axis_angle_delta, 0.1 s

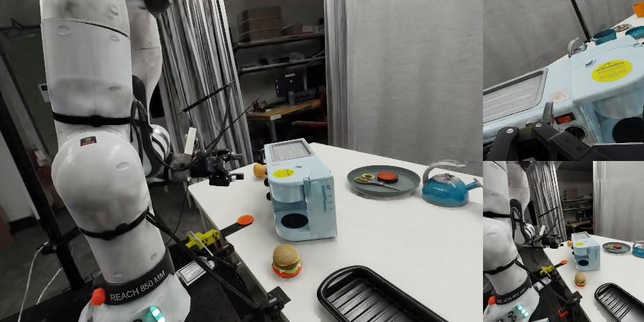R 345 199 237, 89 -42 -18, -46 -81 -36, 88. Camera 51 -439 492, 39 86 -32, 87 -46 -18

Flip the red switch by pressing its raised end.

position: 0.5 1.7 -1.6; rotation: -0.77 0.36 0.53 10.4
